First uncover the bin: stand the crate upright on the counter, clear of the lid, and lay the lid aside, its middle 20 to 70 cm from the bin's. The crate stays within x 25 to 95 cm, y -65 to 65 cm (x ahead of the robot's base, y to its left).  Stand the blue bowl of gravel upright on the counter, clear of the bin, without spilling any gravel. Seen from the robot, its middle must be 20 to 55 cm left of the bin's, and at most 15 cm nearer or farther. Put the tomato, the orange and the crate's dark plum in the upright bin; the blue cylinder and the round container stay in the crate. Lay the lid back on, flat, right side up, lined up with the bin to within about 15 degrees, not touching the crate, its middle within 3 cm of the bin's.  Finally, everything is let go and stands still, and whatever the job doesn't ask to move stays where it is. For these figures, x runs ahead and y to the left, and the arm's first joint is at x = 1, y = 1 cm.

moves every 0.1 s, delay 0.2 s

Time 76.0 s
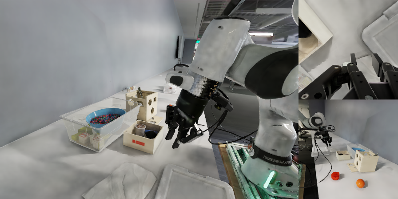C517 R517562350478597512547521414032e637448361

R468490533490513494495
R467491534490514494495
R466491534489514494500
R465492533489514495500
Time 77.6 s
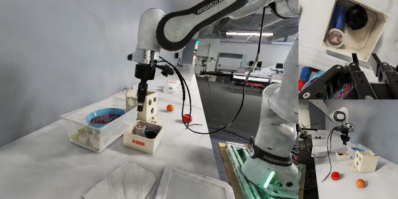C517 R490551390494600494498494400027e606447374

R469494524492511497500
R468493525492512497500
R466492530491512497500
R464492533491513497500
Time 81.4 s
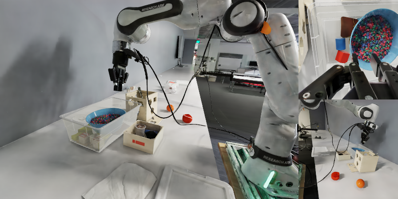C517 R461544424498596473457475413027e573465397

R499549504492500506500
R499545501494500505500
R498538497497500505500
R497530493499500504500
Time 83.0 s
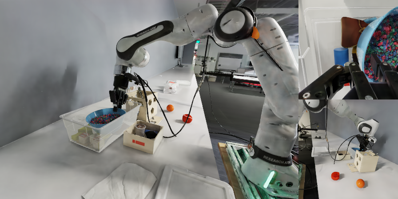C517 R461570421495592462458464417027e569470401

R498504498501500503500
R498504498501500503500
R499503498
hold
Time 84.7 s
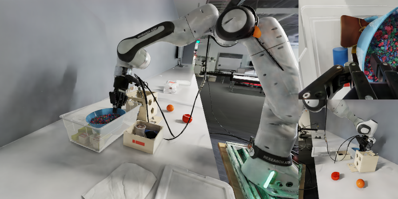C517 R461572421493593463459463417025e570469401

R500500501500500500486
R499500500500500500495
hold
hold
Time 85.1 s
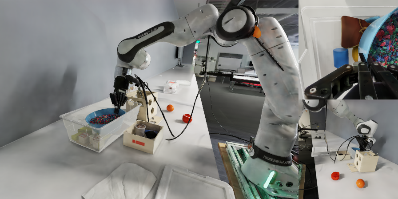C517 R461572421493593463459463417004e570469401

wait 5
R499489500
R499478500
R499465500
R499453500
R501443498500502500496
R502439496499504499496
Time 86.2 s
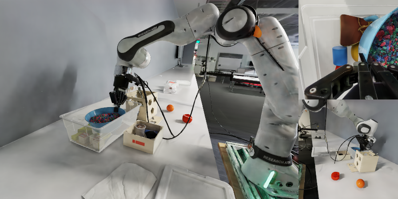C517 R460569421492593463460463416005e571469400

R503434482499508499496
R502432469499512500496
R501442457499513500496
R503454450499513500496
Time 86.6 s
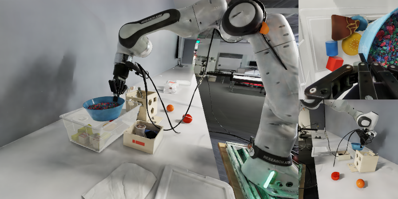C517 R459554420489593464457463418005e574464398

R505467449498512500496
R505479462499510500496
R503486464499511501496
R502490463500512502496
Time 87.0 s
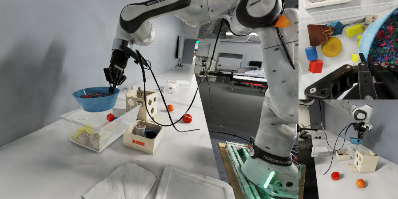C517 R458541405485592464450462423004e580459391

R500490458500513503496
R501490464500511502496
R502491462500512502496
R501493461500513503496
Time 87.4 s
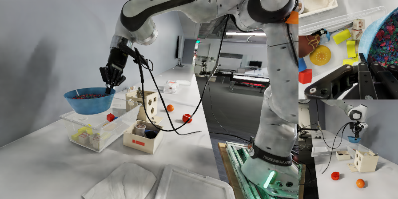C517 R457540394482592465443461427004e583456387

R500496457500514503496
R501496464500512503496
R501498463500512503496
R500500463500512503496
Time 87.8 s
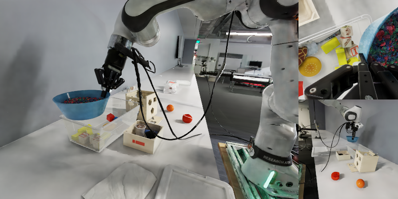C517 R457541382477592467437461433004e586454382

R499502460500514504496
R499500467500511503496
R499503466500511503496
R498505466500512503496
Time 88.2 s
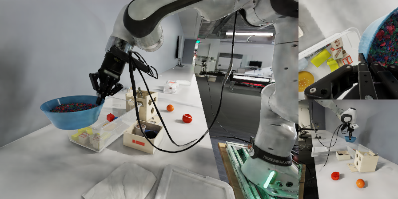C517 R456544370473591470431459440004e588452379

R497508464501513504496
R498505470502511503496
R497509470502511503496
R495512471501511503496
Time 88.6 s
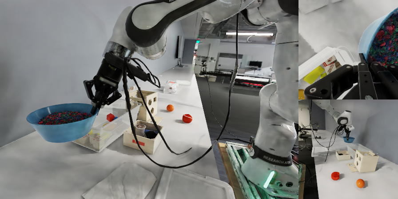C517 R456548358468590471426458447004e588452376

R493517468501512504496
R492514474501510504496
R491520474501509504496
R490524476501510504496
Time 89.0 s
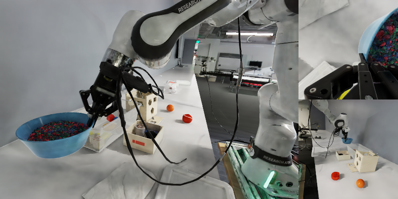C517 R457554348465590475422457454004e587453374

R489528475501510504496
R490521481500508504496
R489521486500507504496
R489519493500507504496
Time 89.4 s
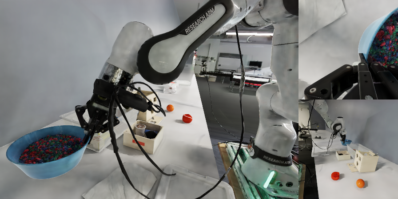C517 R457563340462590479419457460004e583455372

R489518496501507504496
R490511497501505504496
R490509497501504504496
R490506497500503504496
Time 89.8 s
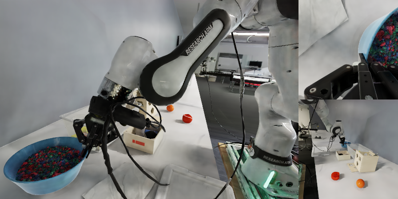C517 R456571338461590481417456465004e579457371

R490503498500502504496
R491502499500501503496
R491502499500501503496
R491502499500501503496
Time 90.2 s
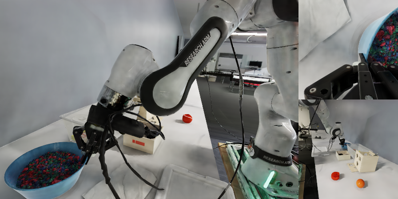C517 R456576337460590482417456466004e576459370

R491502499500501504496
R491502499501501504496
R491502499501501504496
R492500499501501503496
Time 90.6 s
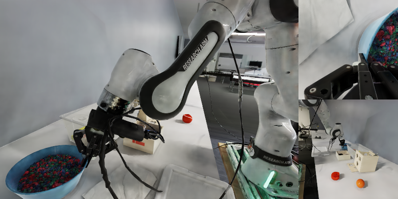C517 R456578337460590482417456467004e575460370

R493500498
R494500499
R494500499
R494500499500501502523
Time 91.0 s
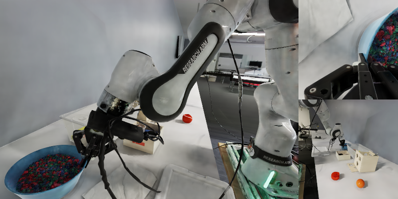C517 R455578337459589482417455466004e575460370

R494500499500501502523
R495501499500501501520
R498504499500500500512
R499505499
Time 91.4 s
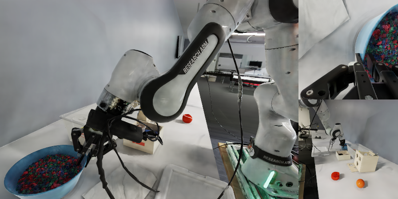C517 R454577337457588482418453467020e574460370

R499505499
R499503499
hold
hold
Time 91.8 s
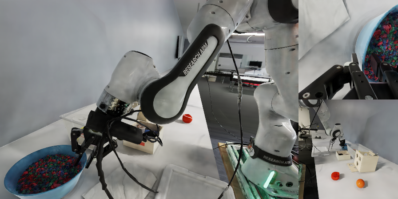C517 R454578337457588482418453467027e574460370

hold
hold
hold
hold
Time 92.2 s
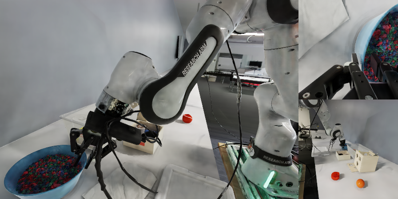C517 R454578337457588482418453467027e574460370

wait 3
R506490502
R511479504
R522472513502496498500
R533468522504493496500
R533475522504493495500
R540481527505490494515
R545487530505487493515
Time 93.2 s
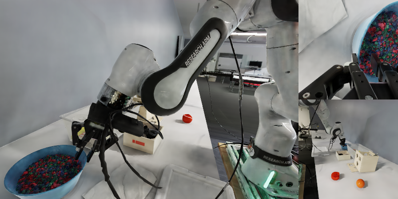C517 R455573339457589482419454464027e577458371

R547491532506486492512
R549491536507484492519
R550491536507483492516
R547492531506484493516
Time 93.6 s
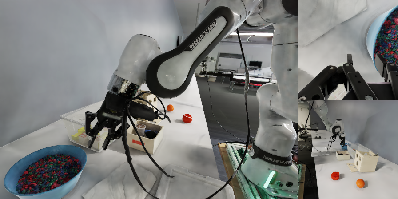C517 R463569348465592483421461453042e585454373

R547493531506483492524
R548494531507482492516
R543494528506484493514
R544494531506484493507
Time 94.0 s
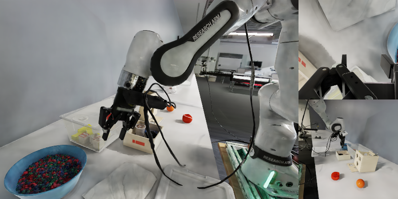C517 R473568358474595485427470438062e592451374

R545495534507483492500
R542495532507484493500
R543495535507484493500
R544495536507483493500
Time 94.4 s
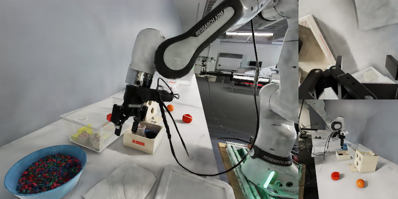C517 R482568366483598488436479426072e597449374

R543496535507484493500
R542496533507485493500
R539496529506487494500
R535496524505488495500
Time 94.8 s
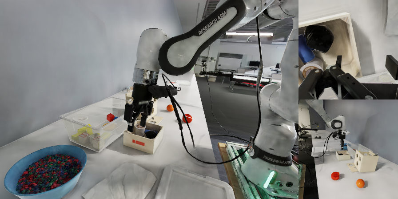C517 R491567376491599492447488416072e602447374

R531496521504490496500
R528496518503492496500
R524496514502493497500
R522496512502494497500
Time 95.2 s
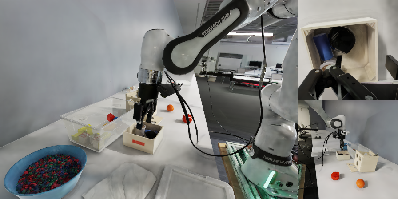C517 R497567383495600496455495411072e605447374

R521496511502495498500
R520496511501495498500
R521496511501495498500
R521496511501495498500
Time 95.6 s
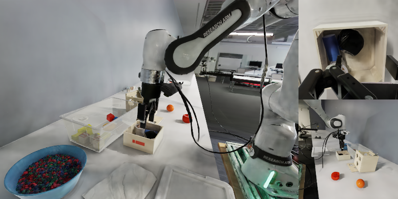C517 R500567385497600498458497409072e606446374

R519496509501496498500
R517496507501497498500
R515496505501498498500
R514496504
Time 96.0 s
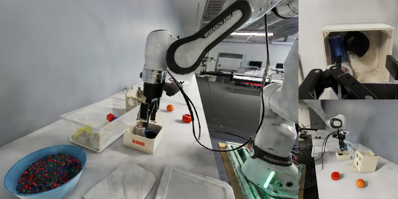C517 R502567387498600498461498408072e607446373

R513496503
R513496503
R511496503
R508497502
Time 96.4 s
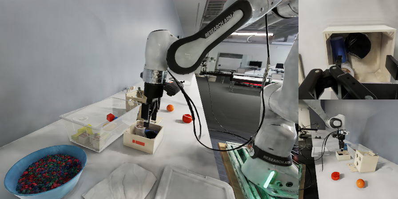C517 R503567388499600499461499408072e608446373

R504498501
hold
hold
R498502500
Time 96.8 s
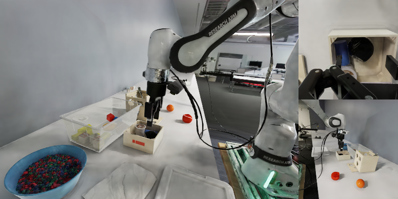C517 R506566388500600499462499407072e611446372

R498502500
R498502500
R498502500
R498502499
R498502499
R498502499
R498502499
R497510499
R496518499
R495525499
R493529499
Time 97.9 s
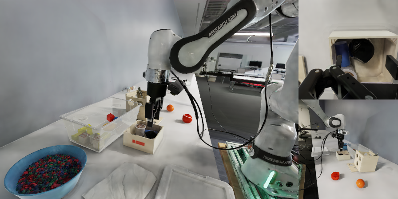C517 R506567388500600499462499407072e610446373

R493528499
R494522500
R494517500
R495513500501500503500
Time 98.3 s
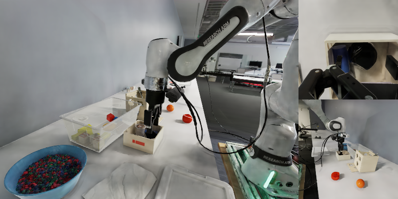C517 R506574388502600498462499407072e605447374

R495511500501500503500
R496511500501500503500
R496511500
R496511500
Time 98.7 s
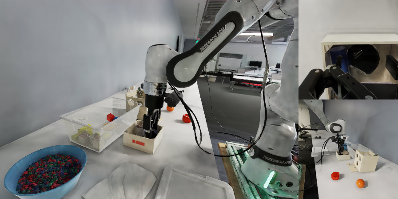C517 R505579388501600498463498407072e602447375

R496509501
R496506501
R496504501
R496502501
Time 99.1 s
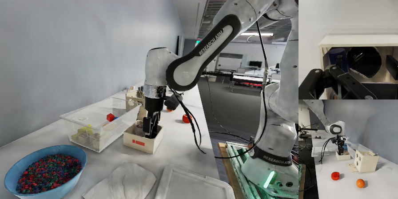C517 R505581388501600497463498407072e601448376

R497501501
R497501501
R497501501
R498501500
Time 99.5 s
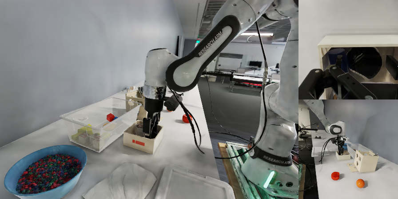C517 R505582388501600498463498407072e600448376

hold
hold
hold
hold
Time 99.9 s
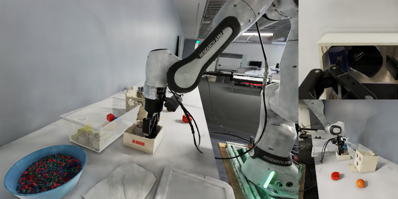C517 R504582388499600498463498407072e600448376

hold
hold
R500499500501500500460
R500499501501500500460
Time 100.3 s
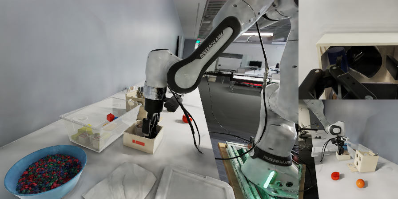C517 R504582388499600499463498407072e600448376

R500500500500500500460
R501501500500500499460
R501501500500500499460
R501501500500500499460
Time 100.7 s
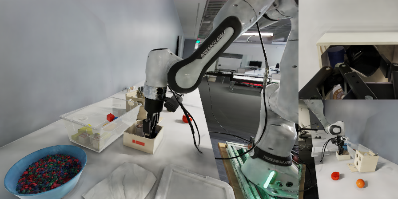C517 R504582388499600499463499407051e600448376

R501501500500500499460
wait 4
R499490498
R497478496
R493460493
R488444491
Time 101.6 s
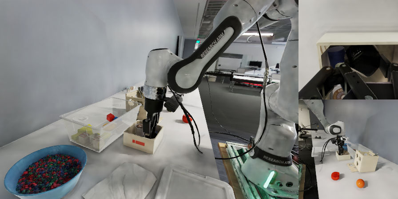C517 R504581388499600500463499407050e601448376

R480429492
R475420493
R465422499
R457428505
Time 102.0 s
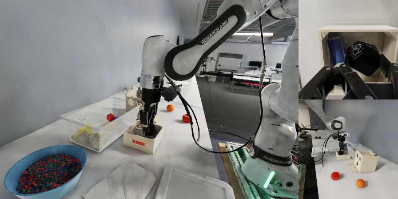C517 R500569387500600501463501407050e604447374

R454446512
R453464518
R453478523498500499490
R463489518
